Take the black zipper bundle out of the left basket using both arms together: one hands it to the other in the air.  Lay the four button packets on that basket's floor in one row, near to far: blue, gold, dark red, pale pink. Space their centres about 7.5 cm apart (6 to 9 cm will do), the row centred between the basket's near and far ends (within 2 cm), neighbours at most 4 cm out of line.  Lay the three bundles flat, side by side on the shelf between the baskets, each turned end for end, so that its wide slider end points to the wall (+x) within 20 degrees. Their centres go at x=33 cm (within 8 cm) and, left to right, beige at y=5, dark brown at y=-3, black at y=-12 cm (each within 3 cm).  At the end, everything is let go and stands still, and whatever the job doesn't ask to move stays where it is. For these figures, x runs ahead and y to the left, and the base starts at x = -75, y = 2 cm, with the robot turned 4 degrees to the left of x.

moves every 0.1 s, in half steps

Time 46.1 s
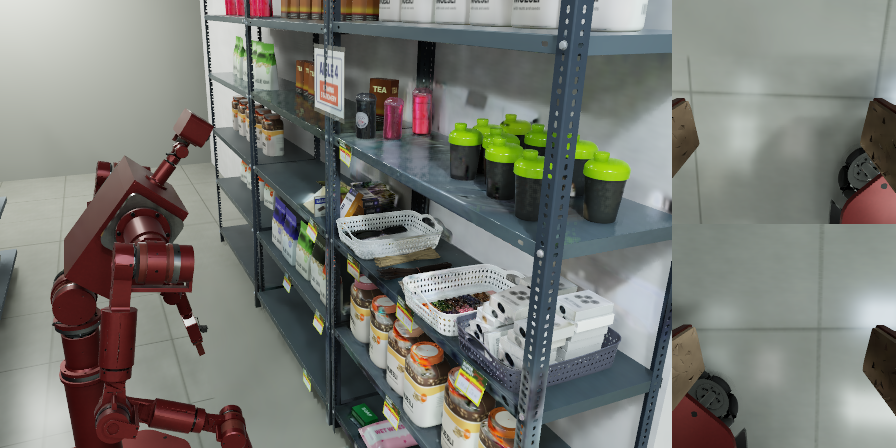C520 R448809566520597511535504407074e373709528 L368810751521597509540500408074e291709725 E500535

R503496482e499496491 B500500497
R515482433496508498500e499488467 L506498502
R531458370493514497500e497476434 L506498502
R545430319490512494500e496458405
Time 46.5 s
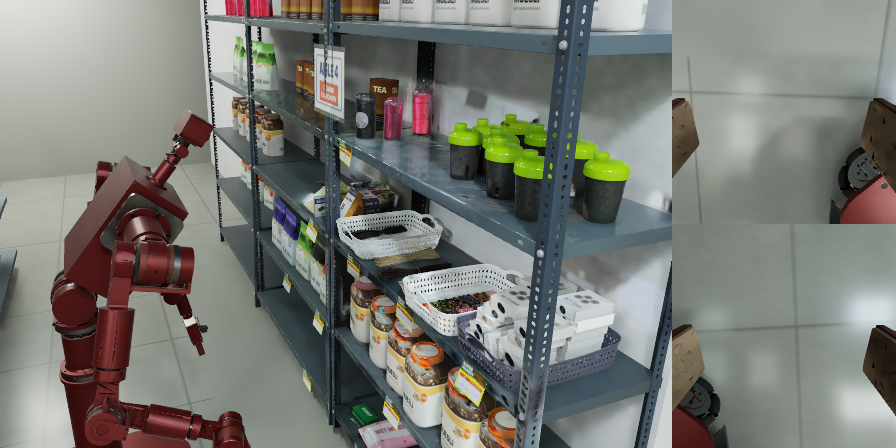C520 R453802546524597507531499405074e373704518 L368810751520597509540500408074e291709725 E500535

R561392296489510489500e498440384 L503498503
R575350293487504484500e505420372 L503498503
R587312317484494480500e515400370
R592286361485480479500e531384374
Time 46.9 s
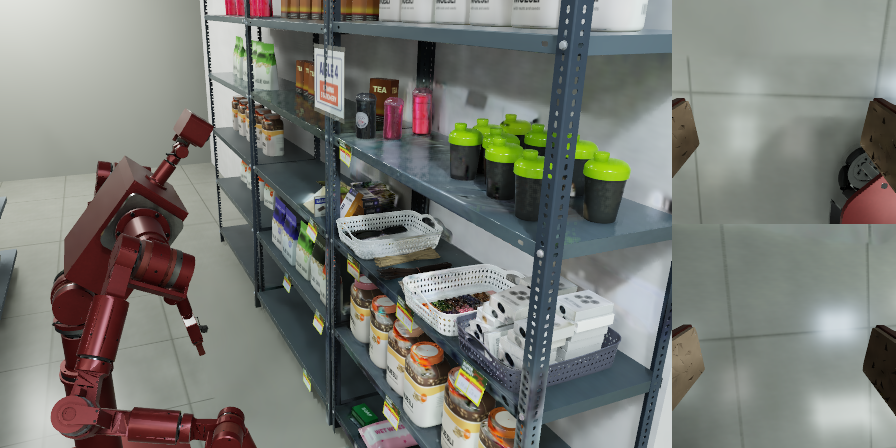C520 R470766505536593499532486406074e375686491 L369810751520597509540500408074e291709725 E500535

R592276419487468479500e543374386
R582282480487462484500e559374405
R564308529487456488500e566382428
R547342560489452491500e570394446
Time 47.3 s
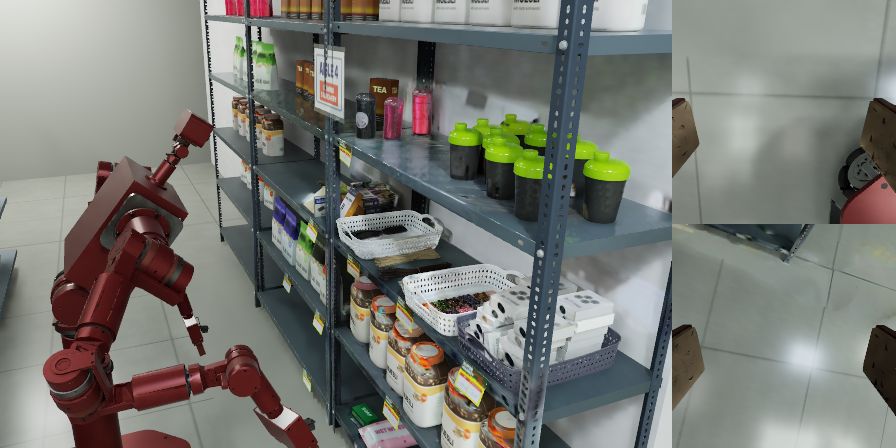C520 R486721504547588504558473423074e387661472 L369810751521597509539500408074e291709725 E500535

R525382571491456496500e564412466
R509420562494468500500e551436480
R504456538496482500500e532464491
R503486510e510490497
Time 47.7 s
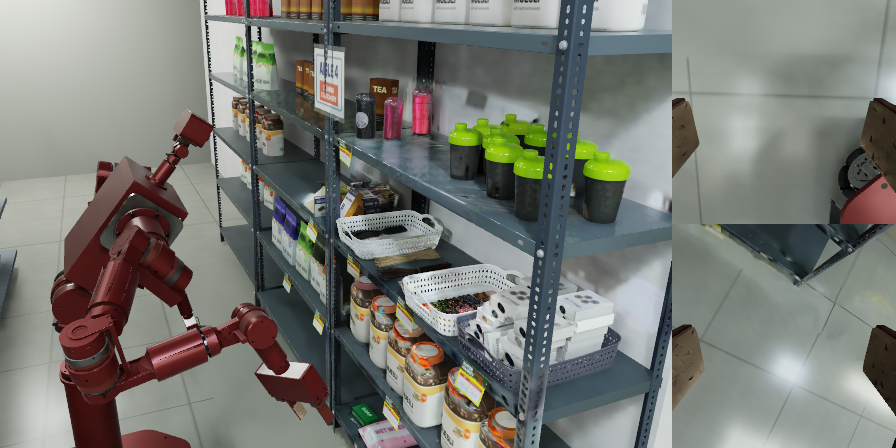C520 R487706516545588510573469439074e396648467 L369810751521597509539500408074e291709725 E500535

R503496497
R504498495
R504500495
R502500496
R502498494
R503498497
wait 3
R501498498e497500501
R502494494e500494500
R504488491497498501500e503486497
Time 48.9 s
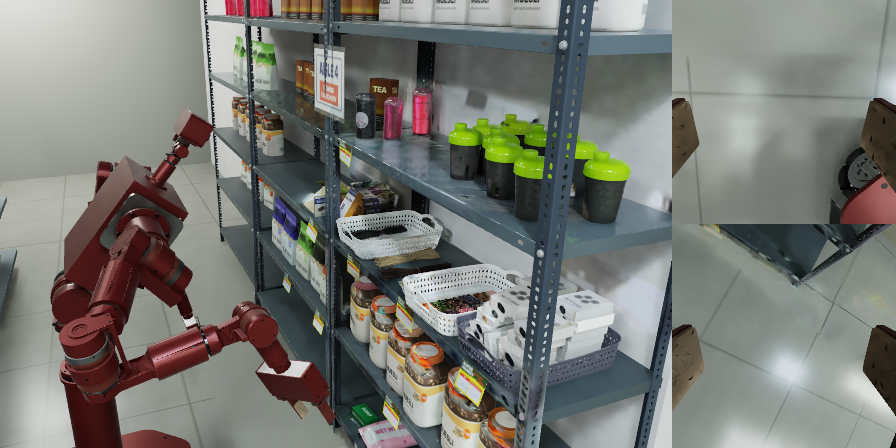C520 R488705515546588510573469439074e397646467 L369810751521597509539500408074e291709725 E500535

R505482487495496502500e508478497
R509476484495496502500e512470496
R513470484495494502500e517464496
R516466487494492504500e523458497
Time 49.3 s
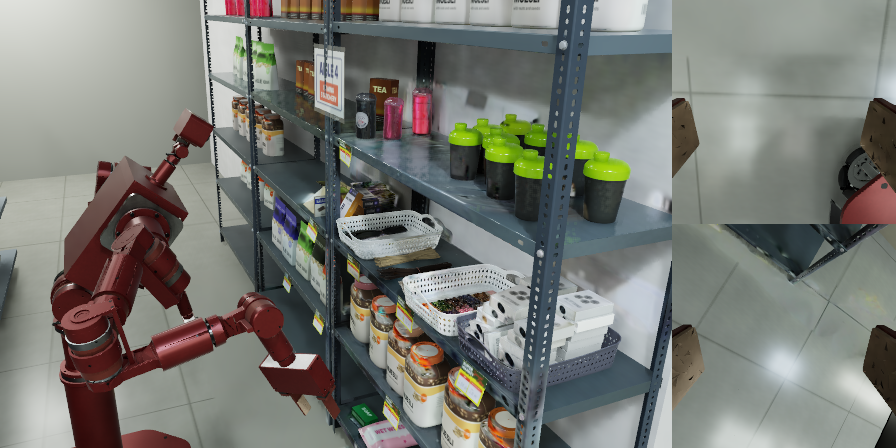C520 R491699512544590508576468443074e400640466 L369810751520597509539500408074e291709725 E500535

R518462492494490504500e529456497
R522458500494488504500e535456499
R523458507493486506500e540454502
R525460517496482505500e548456505
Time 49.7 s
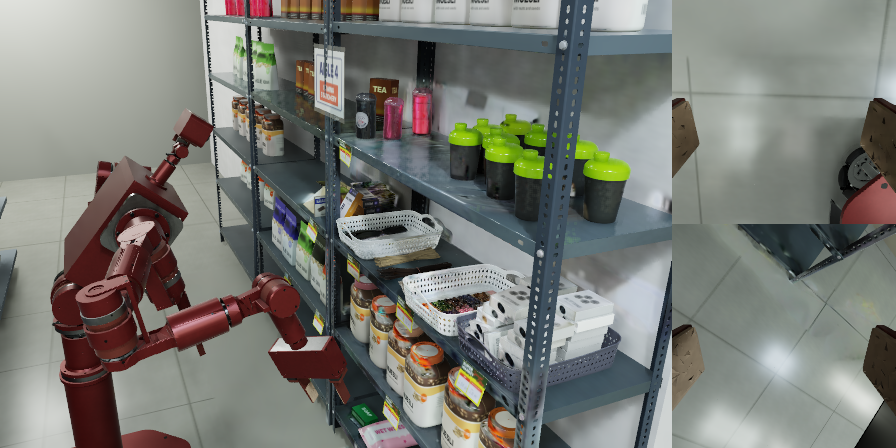C520 R496690513540591508582468453074e408631467 L369810751520597509539500408074e291709725 E500535

R529462529498480506500e551460508
R528464542500478506500e560466512
R530466553501476507500e563474515
R526472563505474509500e568480519
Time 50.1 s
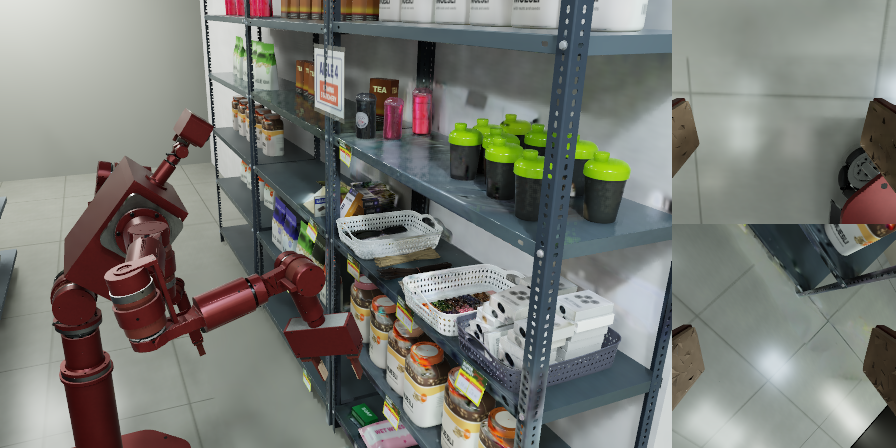C520 R502682522534593515591472468074e421624469 L369810751521597509539500408074e291709725 E500535

R524478573508472507500e567488521
R519482579510472508500e568498524
R514486586513472510500e567506526
R511490589516472509500e565514527
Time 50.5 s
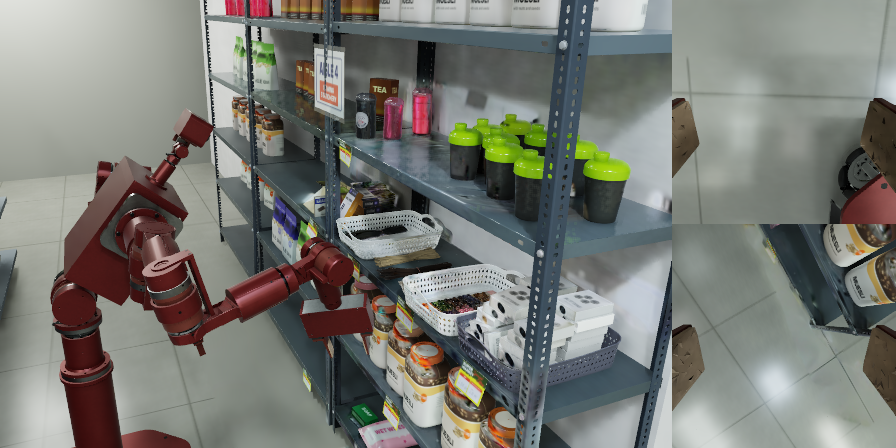C520 R506678540523593529597480486074e435625475 L369810751521597509539500408074e291709725 E500535

R505492588518472509500e560522527
R500494584520474510500e557534525
R494500578521474511500e548544524
R490502572524476510500e538548522
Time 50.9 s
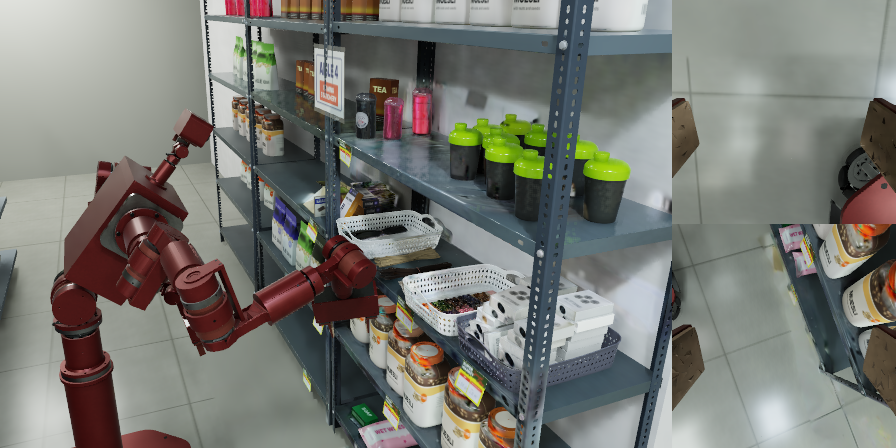C520 R506676558509588547599487504074e446632480 L369810751521597509539500408074e291709725 E500535

R489500565525480508500e530550521
R488498556525482508500e525550519
R487496547525484508500e518550518
R488494539524486505500e513550516
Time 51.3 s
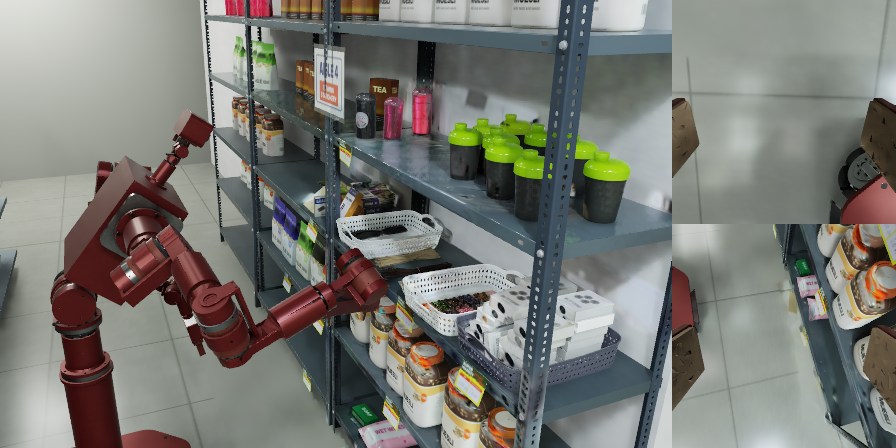C520 R504675569498577564598491515074e451642484 L369810751521597509539500408074e291709725 E500535

R488496530522490505500e507546514
R489496521519492506500e503542510
R492496514518492503500e501536509
R494494510516494502500e498530506
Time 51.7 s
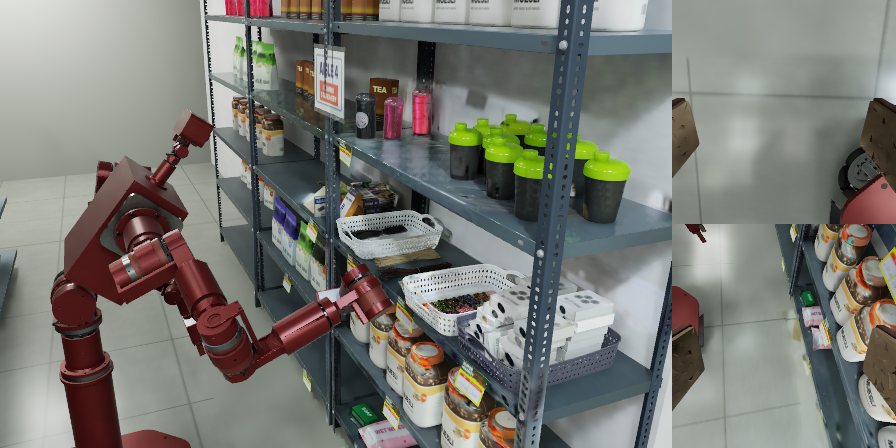C520 R502674574491567574598491520074e451651486 L369810751521597509539500408074e291709725 E500535

R495498507512496503500e498524506
R498498506508498501500e498518504
R497498503e497510501
Re498504499
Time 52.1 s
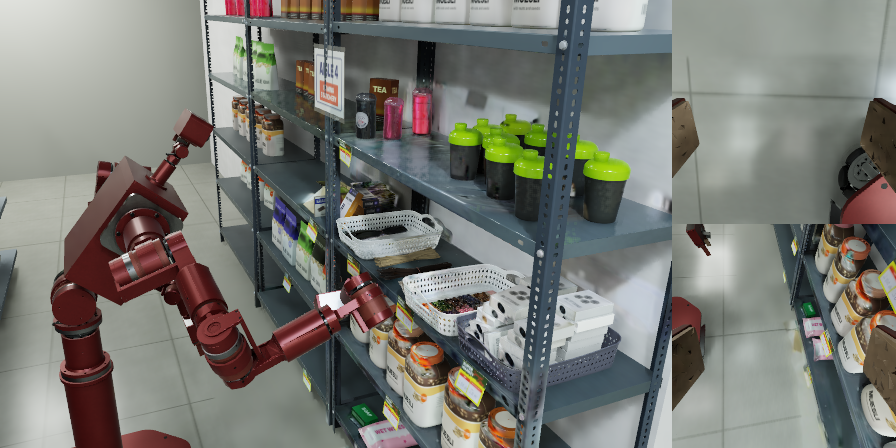C520 R501674574490563577597491520074e451654487 L369810751521597509539500408074e291709725 E500535

hold
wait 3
B504502501
B508505502
B513507502
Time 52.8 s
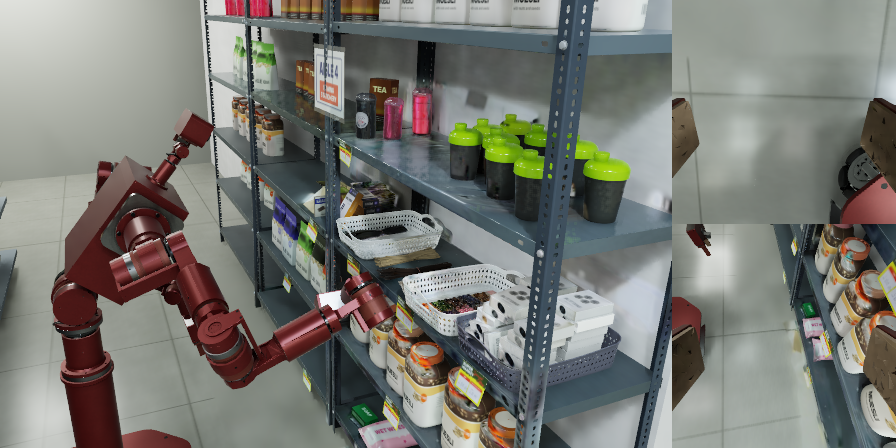C520 R502674575490563577597491520074e452654488 L369810751521597509539500408074e292709725 E500535

B515510502
B516510503
B516511503
B517510503
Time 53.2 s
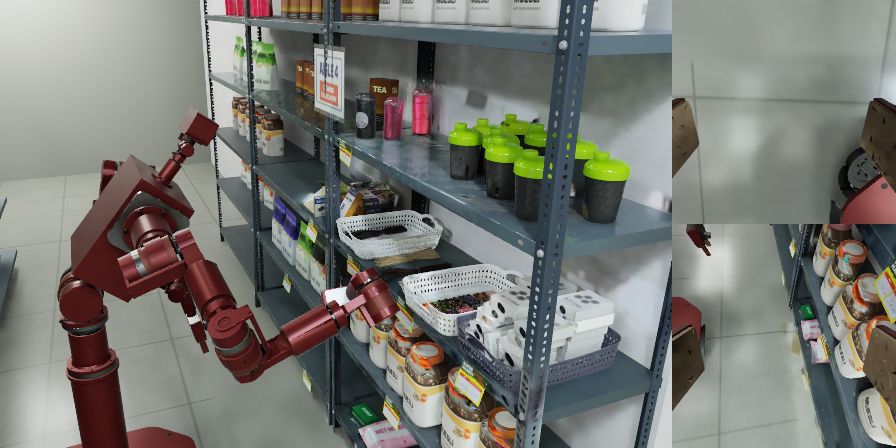C520 R505674580490563577597491521074e455654492 L371810756520597509540500408074e294709729 E500535

B517510503
B517510502
B516510503
B516511503
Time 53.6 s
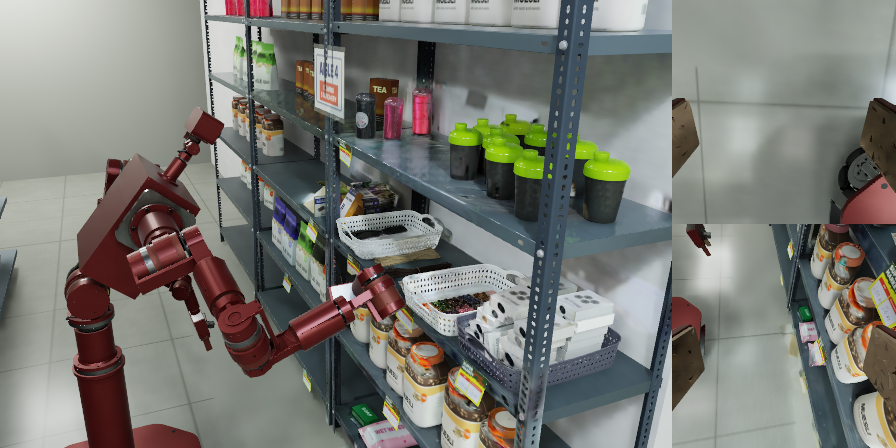C520 R508674585489563577597491521074e459654497 L374810760520597509540500408074e297709733 E500535

B516511503
B516511502
B516510502
B516510502
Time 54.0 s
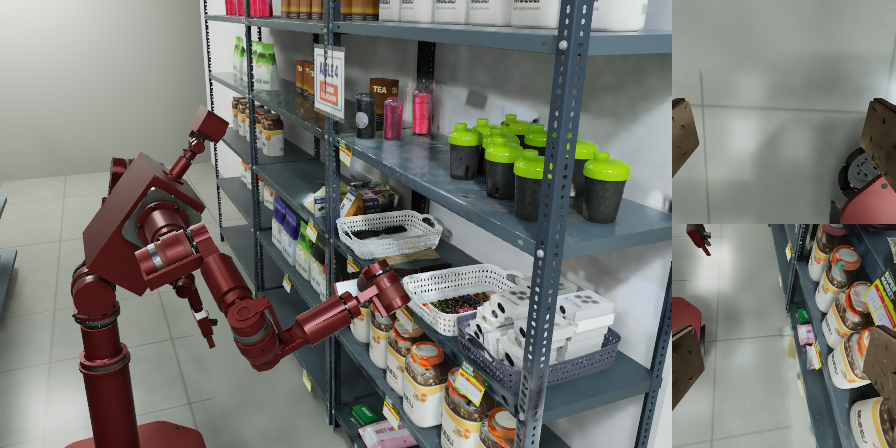C520 R511674590489563577597491522074e462654501 L376810764520597509541500409074e299709737 E500535

B516510503
B517510503
B517510503
B517510503
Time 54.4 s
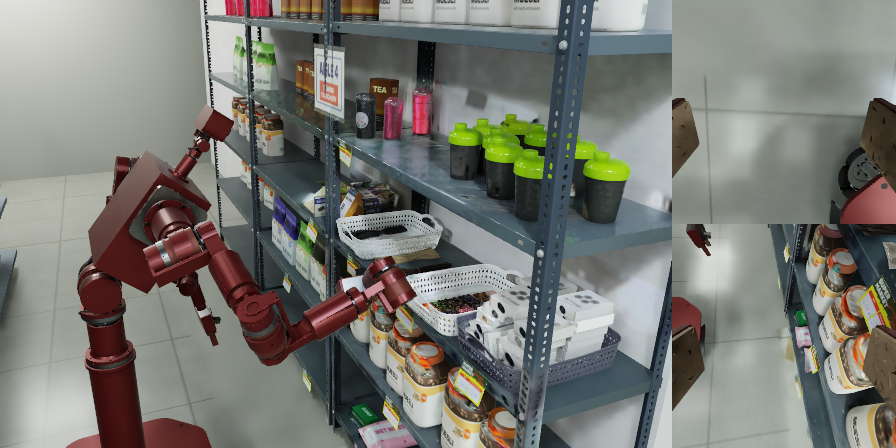C520 R514674595488563577597491522074e466654506 L378810768520597509541500409074e301709741 E500535

B516511502
B516511502
B516511503
B516510503
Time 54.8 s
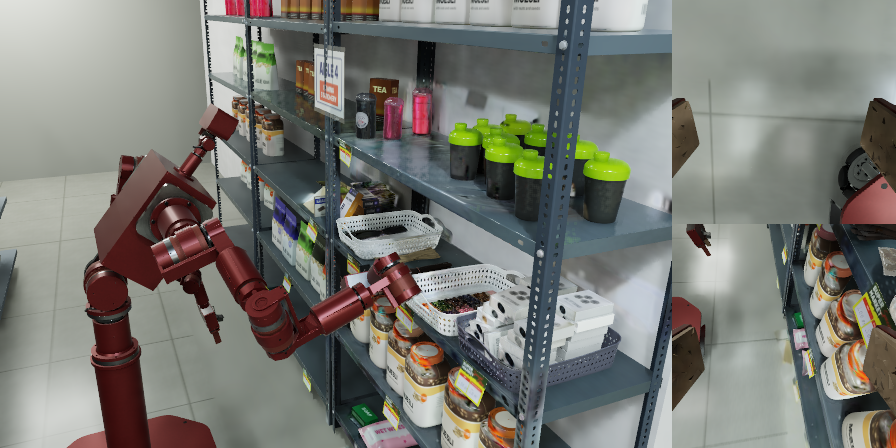C520 R517674600488563577597491523074e469654511 L380810773520597509542500409074e303709745 E500535

B517510503
B517510503
B517510502
B516510502
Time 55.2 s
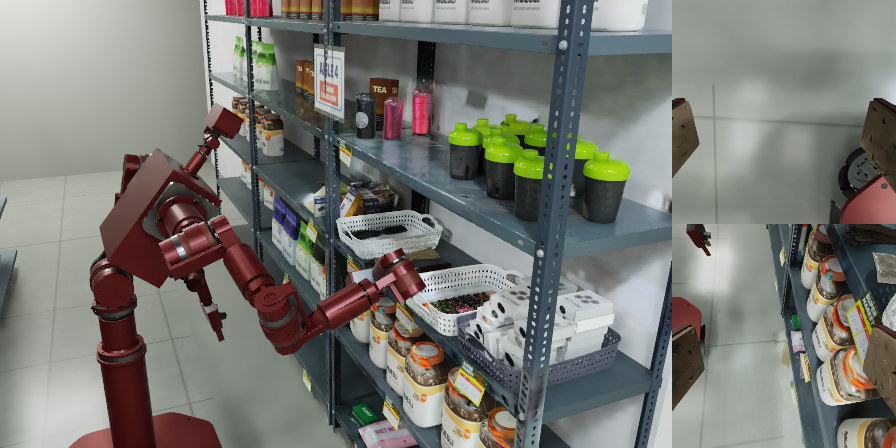C520 R520674605488563577597491523074e473654516 L382810777520597509542500409074e306709749 E500535

B516510503
B516510503
B516511503
B516511502
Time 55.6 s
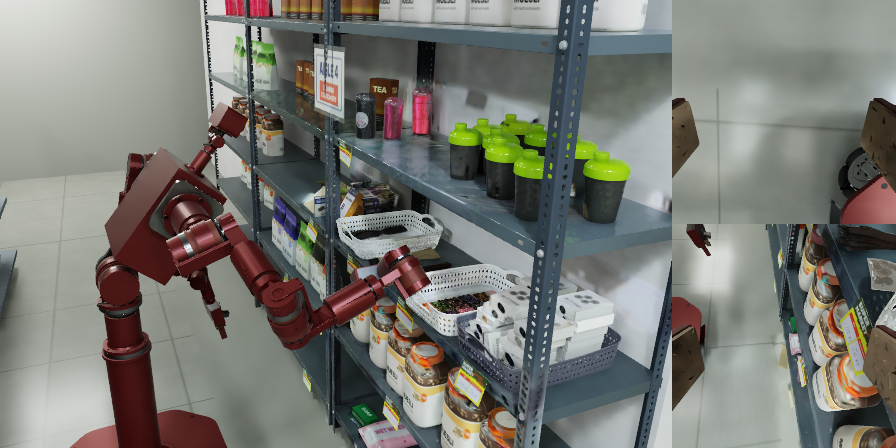C520 R523674610487563577597491524074e476654520 L384810781520597509543500410074e308709752 E500535

B517511502
B517510503
B517510503
B516510503
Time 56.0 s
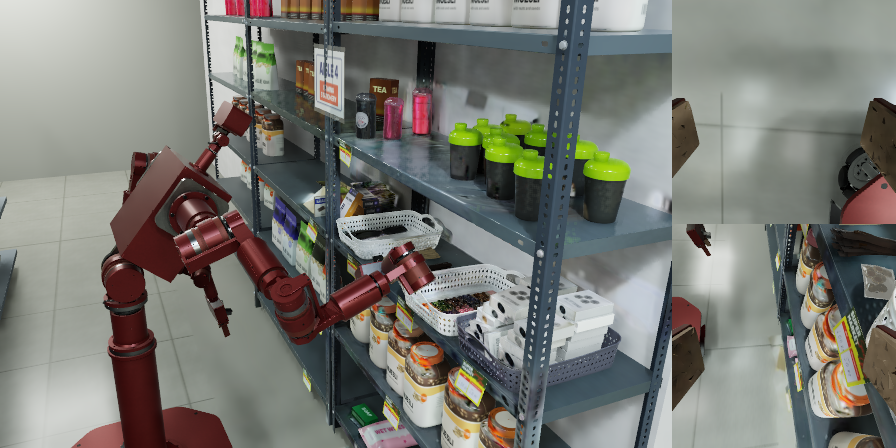C520 R526674615487563577597491524074e479654525 L387810786520597510543500410074e310709756 E500535

B516510503
B516510502
B516511502
B517511503
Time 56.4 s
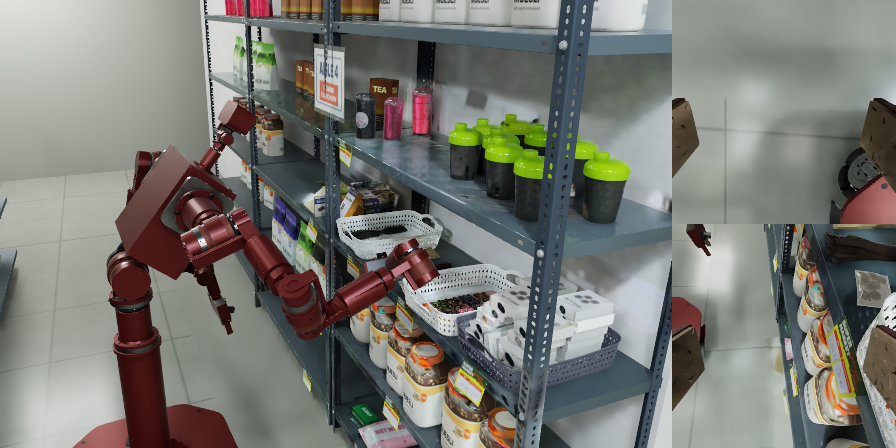C520 R529674620487563576596491525074e483654530 L389810790520597510543500410074e312709760 E500535

B517511503
B517510503
B516510502
B516510502
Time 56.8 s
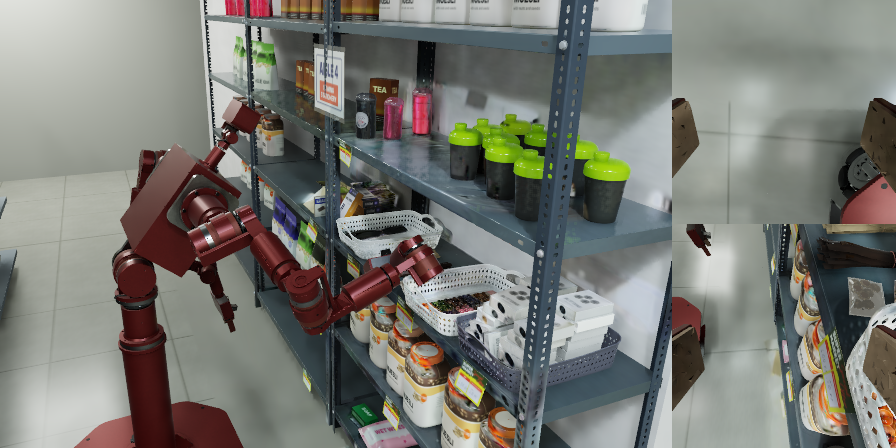C520 R532674625486563576596491525074e486654535 L391810794520597510544500410074e315709764 E500535

B516510503
B516510503
B516510503
B516510503
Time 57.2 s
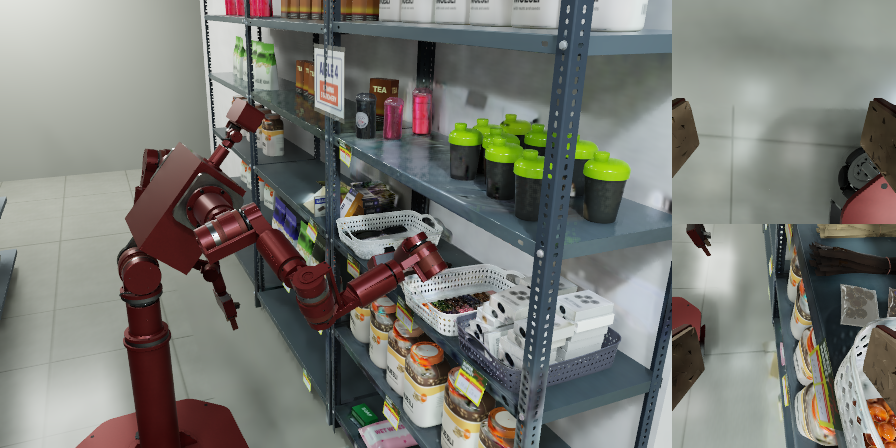C520 R535674630486563576596491526074e489654540 L393810799520597510544500410074e317709768 E500535

B517511502
B517511502
B517511502
B517510503
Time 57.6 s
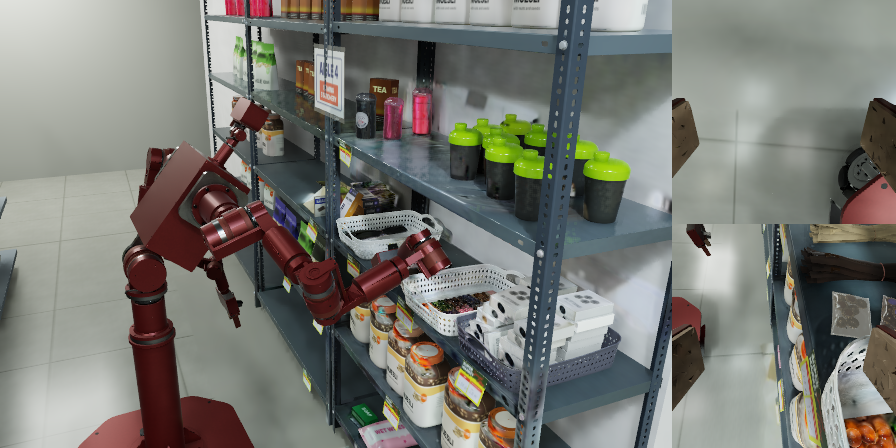C520 R537674635485563576596491526074e492654544 L395810803520597510545500411074e319709773 E500535

B516510503
B516510503
B516510503
B516510502
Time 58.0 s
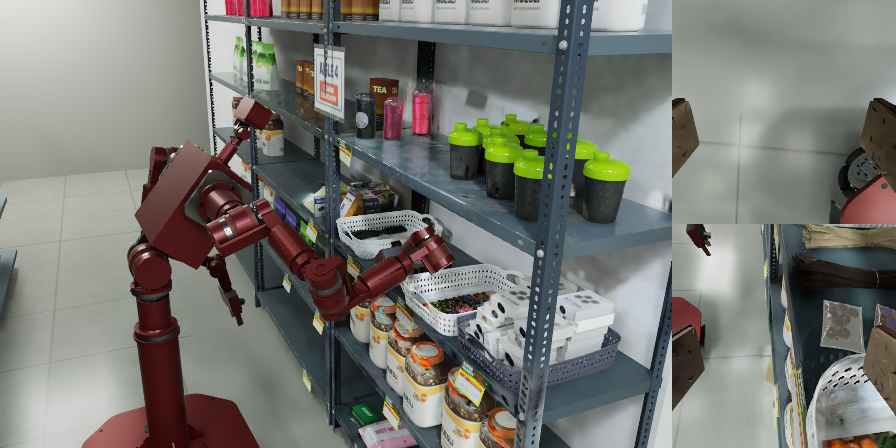C520 R540674640485563576596491527074e496654549 L397810808520597510545500411074e321709776 E500535

B516510502
B517510502
B517511503
B517511503
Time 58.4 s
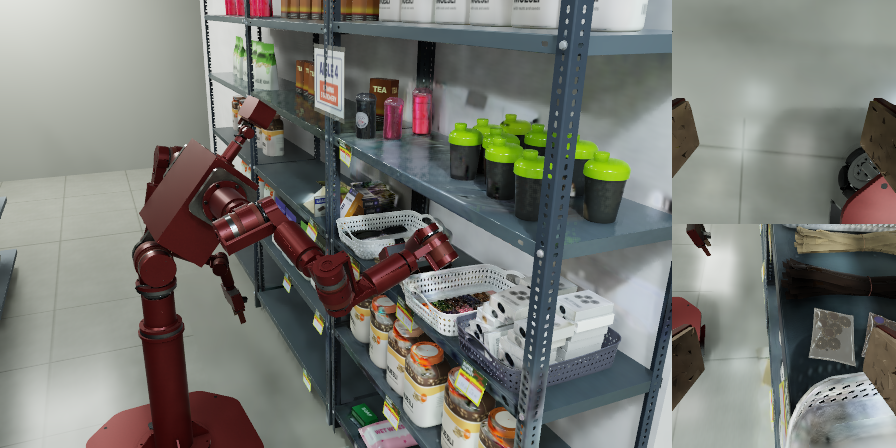C520 R543674645485563576596491527074e499654554 L399810812520597510546500411074e323709780 E500535

B517511503
B516510503
B516510503
B516510502
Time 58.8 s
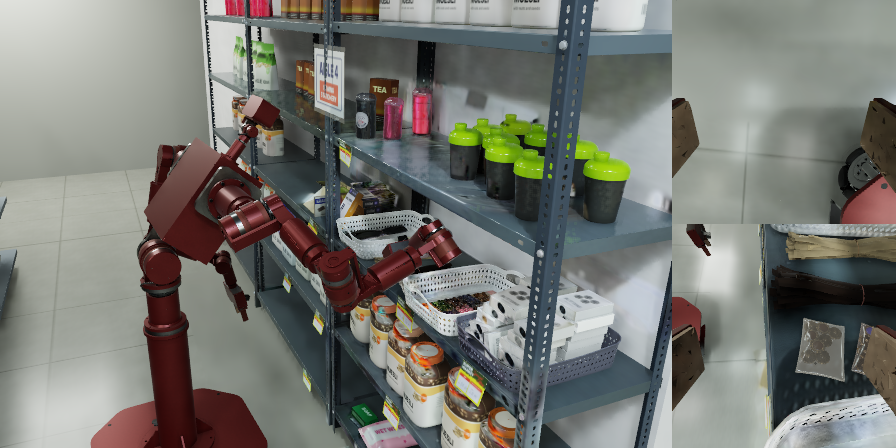C520 R546674650484563576596491528074e502654559 L401810816520597510546500411074e325709785 E500535

B516510502
B516510502
B517510503
B517510503
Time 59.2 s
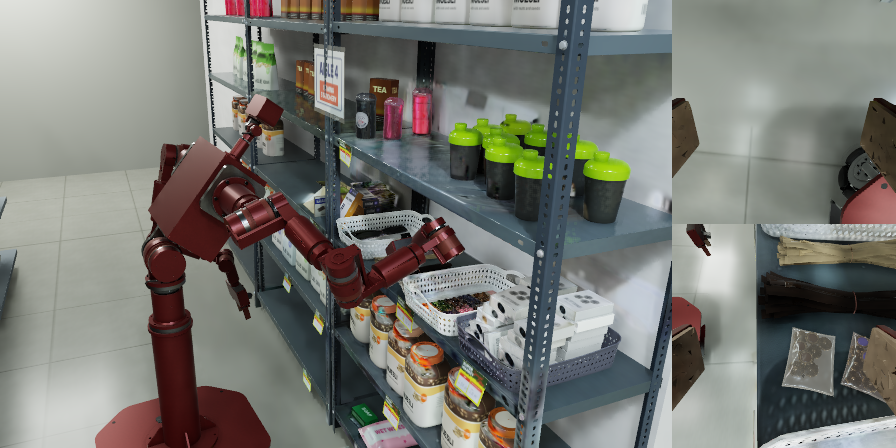C520 R548674655484563576596491528074e505654564 L403810821520597510546500411074e327709789 E500535

B517511503
B517511503
B516511503
B516510503
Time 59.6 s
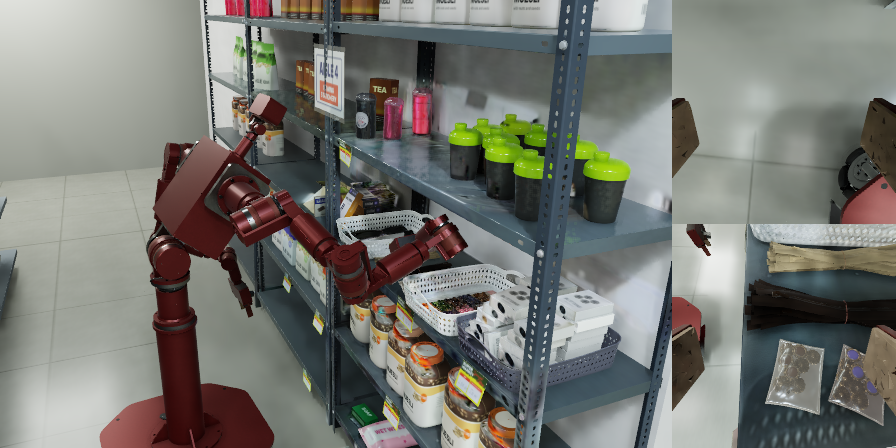C520 R551674661483563576595491529074e508654569 L404810825520597510547500412074e329709793 E500535

B516510502
B516510502
B516510502
B517510503
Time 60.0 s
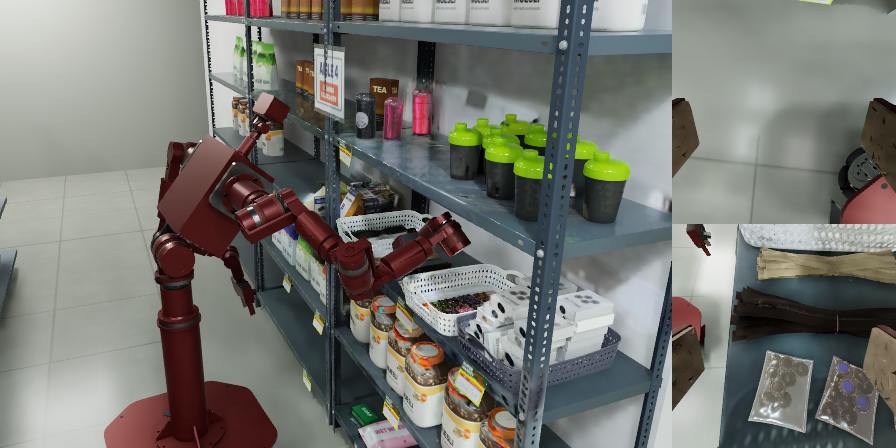C520 R554674666483563576595491529074e511654574 L406810830520597511547500412074e331709797 E500535

B517510503
B517511503
B517511502
B516511502
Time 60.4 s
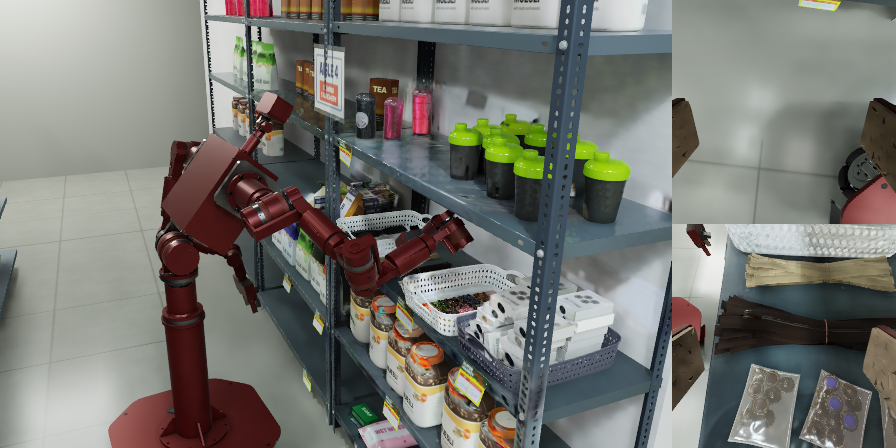C520 R557674671483563576595491529074e515654579 L408810834520597511548500412074e333709801 E500535

B516510503
B516510503
B516510503
B517510503
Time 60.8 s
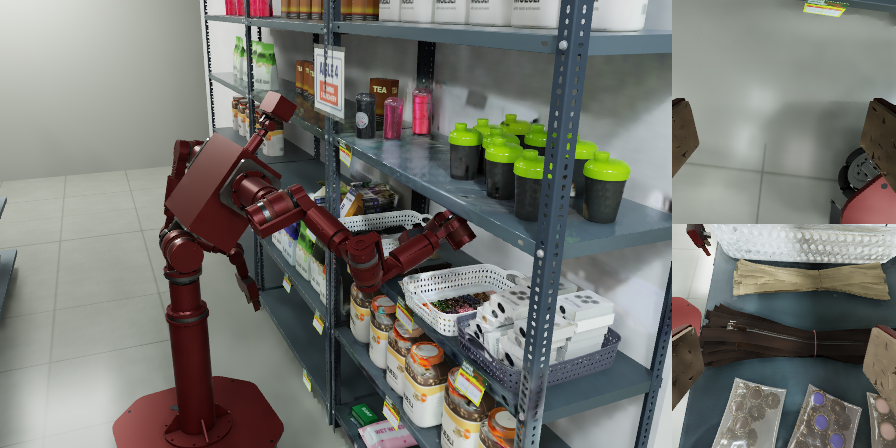C520 R559674676482563576595491530074e518654584 L410810839520597511548500412074e335709805 E500535

B517510503
B517510502
B516510502
B516511502
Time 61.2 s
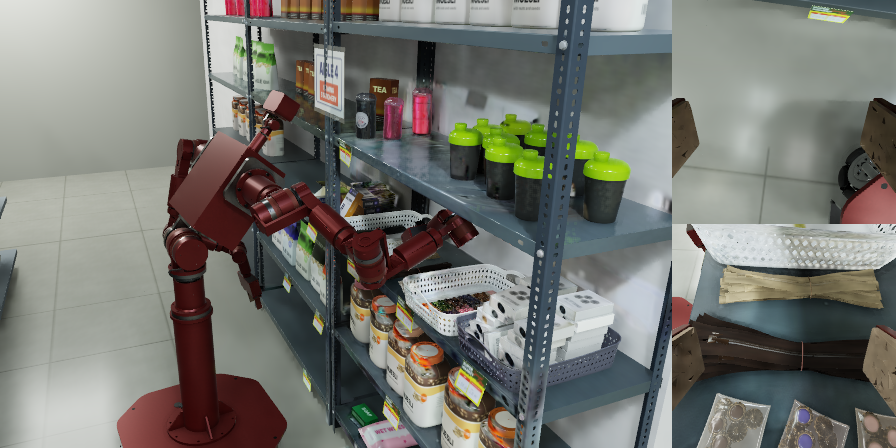C520 R562674681482563576595491530074e521654589 L412810843520597511549500413074e338709809 E500535

B516511503
B517511503
B517510503
B512508502
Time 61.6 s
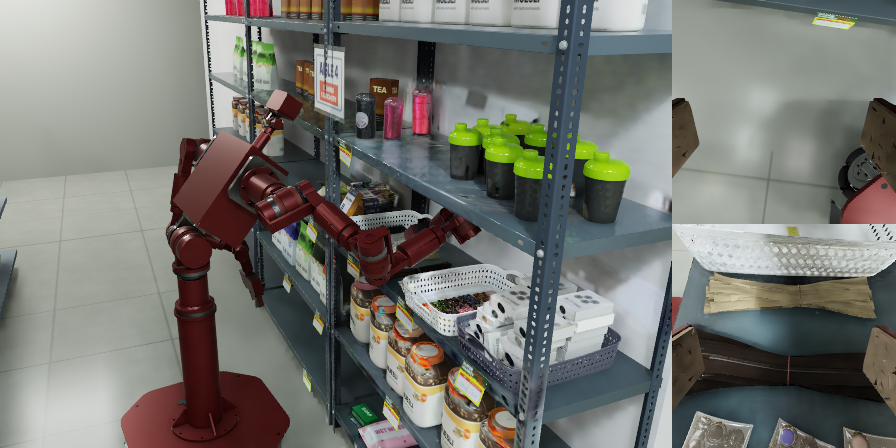C520 R564674687482563575595491531074e524654594 L414810848519597511549500413074e339709813 E500535

B508505501
hold
hold
hold
hold
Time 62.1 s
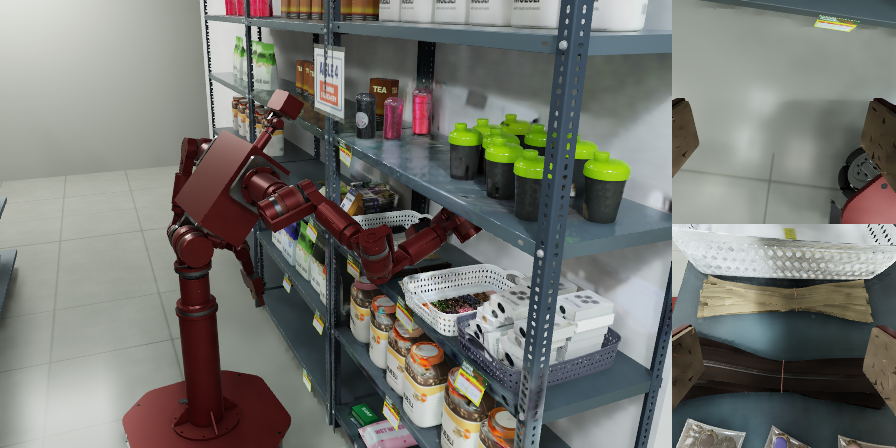C520 R565674688482563575595491531074e525654595 L414810849519597511549500413074e340709814 E496538

E350605
E350605
E397558
E467513
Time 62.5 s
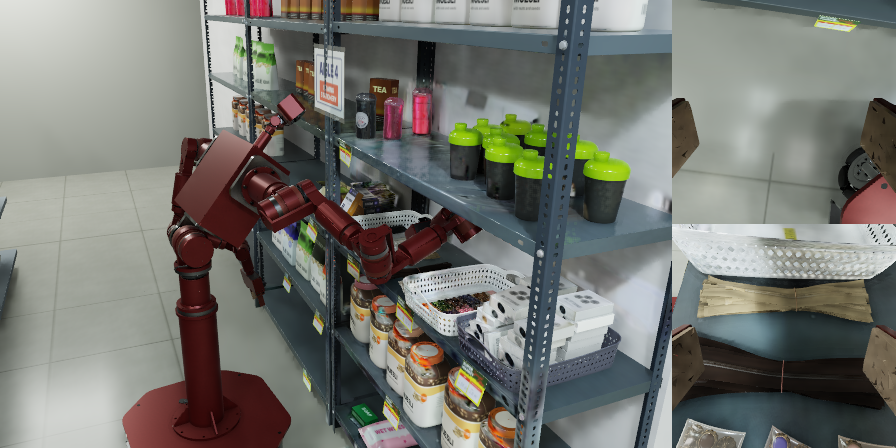C520 R565674688482563575595491531074e525654595 L414810849519597511549500413074e340709814 E471556

hold
hold
hold
R498504496e498504500
R492514481492502503500e496510498
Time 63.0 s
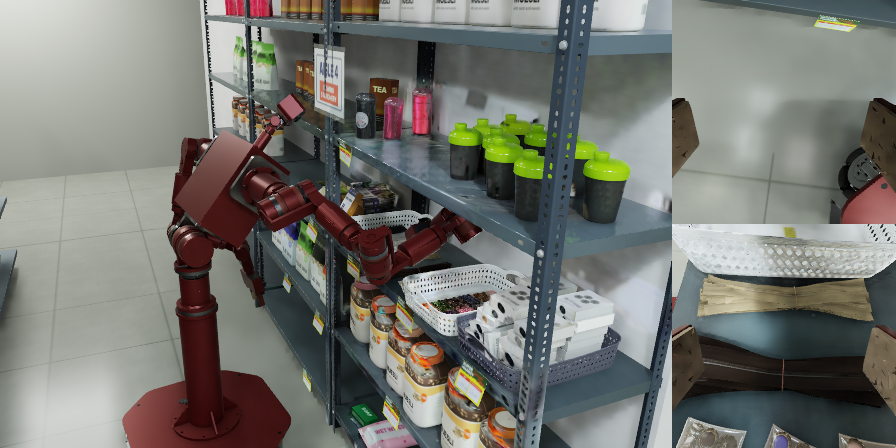C520 R565674687481564575595492531074e524655595 L414810849519597511549500413074e340709814 E470556

R483530464481506508500e492514497
R480540452477510512500e489520493
R477544440473512512500e485522493
R478544434471514512500e485520491
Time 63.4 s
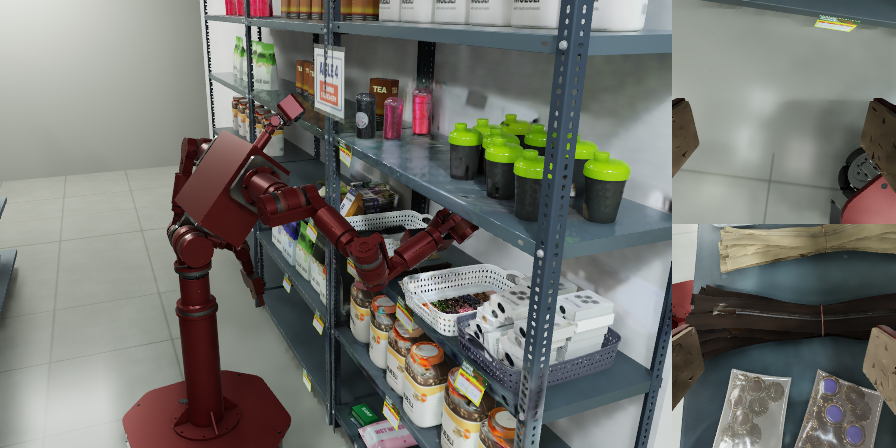C520 R560682676481575564597505523074e522659594 L414810849519597511549500413074e340709814 E470556

R479540438471514510500e485516491
R482530448477512508500e487512493
R491516467486508505500e490508495
R497508488494504501500e496502498
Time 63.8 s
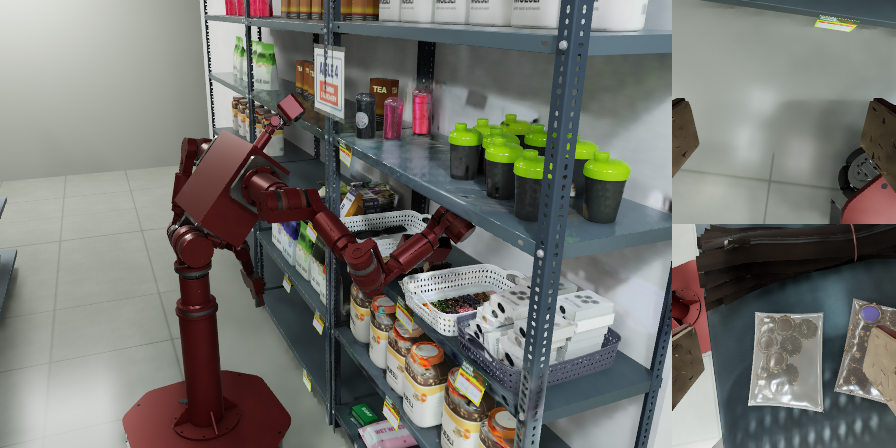C520 R557688667481582553598513514074e519661592 L414810849519597511549500413074e340709814 E470556

hold
hold
hold
hold
R497508506490500495495
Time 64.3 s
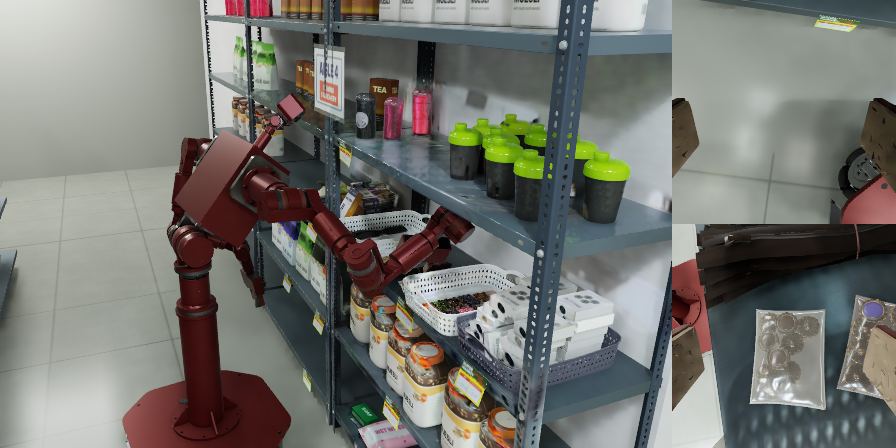C520 R556689667482583552598513514073e519661592 L414810849519597511549500413074e340709814 E470556

R497518514483500492495
R497518512483500492500
R497518510483500492500
R497520512481500492500
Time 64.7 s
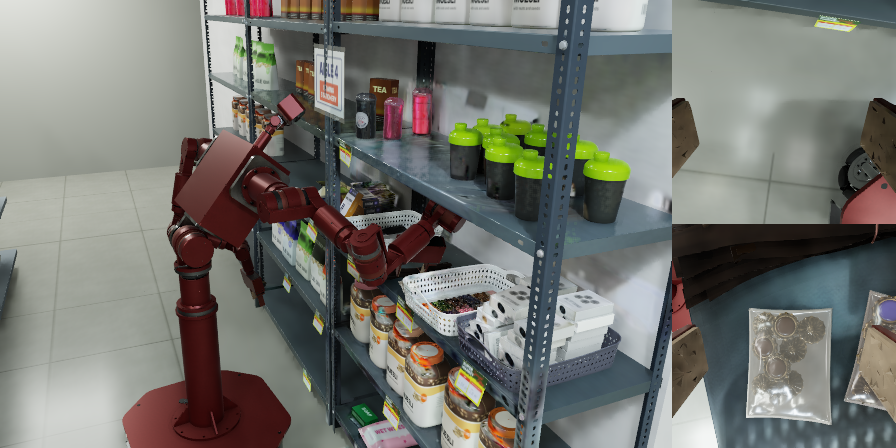C520 R555693669486591540599510512070e522654591 L414810849519597511549500413074e340709814 E470556

R497520514479500492500
R499518514479500490500
R498518518481498488500
R499520516481498490500
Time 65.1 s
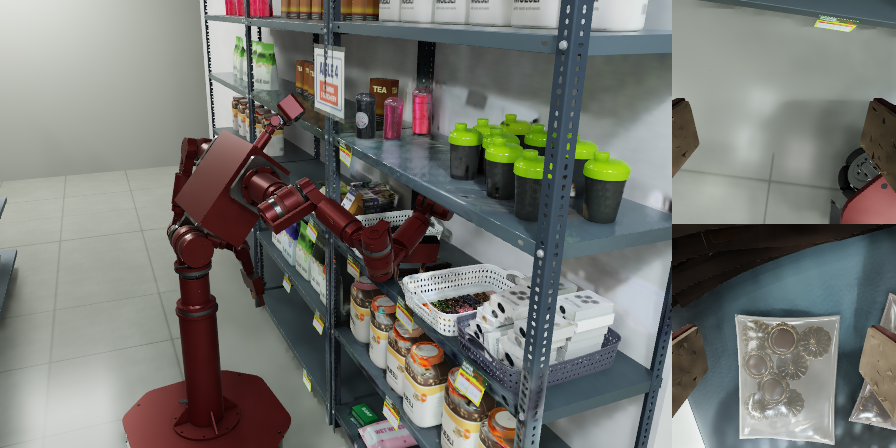C520 R555698672493597524599504511070e526654597 L414810849519597511549500413074e340709814 E470556

R499522510479500492500
R499524506477500490500
R499516506485500493500
R502504504496500498472
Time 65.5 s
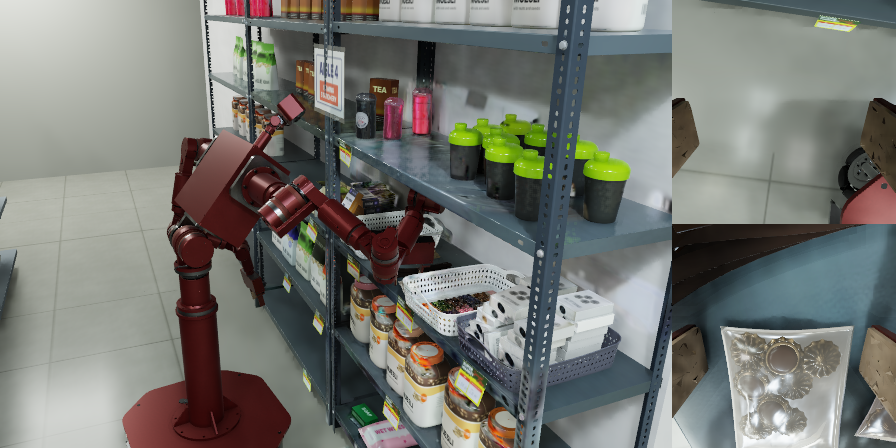C520 R555702673499599511599500510062e530659606 L414810849519597511549500413074e340709814 E470556

R500500500500498500472
R500500500500500500489
R500500500500500500489
R500500500500500500489
R502486502512498503490
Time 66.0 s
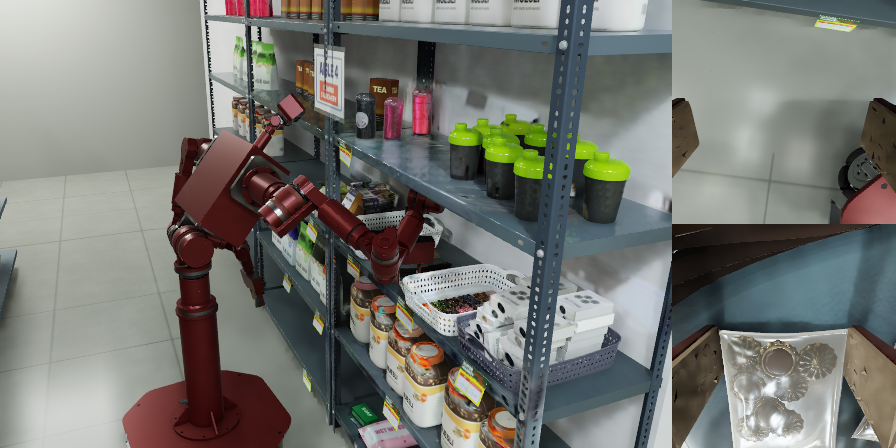C520 R555701674498599513599500511053e530659605 L414810849519597511549500413074e340709814 E470556

R502472504526496506490
R502468504531496509490
R499466508531496511490
R499466514531496511490
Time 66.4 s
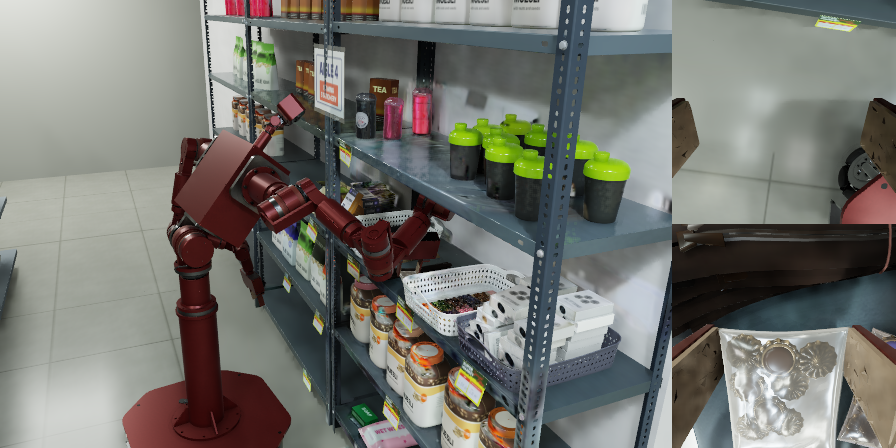C520 R555694676490593536599504516054e525652595 L414810849519597511549500413074e340709814 E470556

R498466518533496509490e474450456
R498460522533496509490e479454464
R498458524531496511490
R499452536533496511490
